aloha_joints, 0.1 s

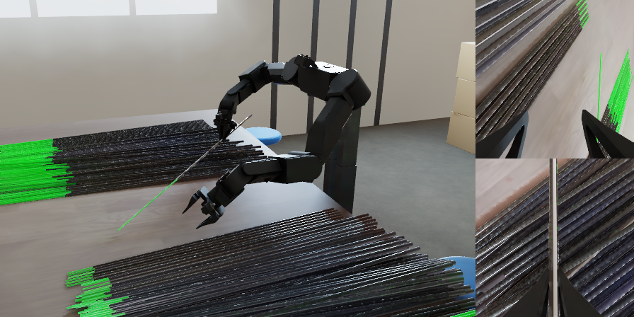R joints -27 79 52 -110 -65 18 42, 332 -331 123, 31 36 -88, 76 -65 0, 9. L joints 50 -22 2 45 61 30 -53, 671 402 125, 70 -22 -68, 55 -43 71, 60. Camera 987 1688 805, -32 -88 -34, -94 34 0
[0.874, -0.378, 0.037, 0.785, 1.068, 0.517, -0.930, 0.60, -0.478, 1.386, 0.910, -1.919, -1.143, 0.323, 0.726, 0.09]

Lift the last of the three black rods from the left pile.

[0.892, -0.390, -0.038, 0.764, 1.033, 0.506, -0.987, 0.59, -0.530, 1.294, 0.890, -1.855, -1.171, 0.264, 0.786, 0.00]
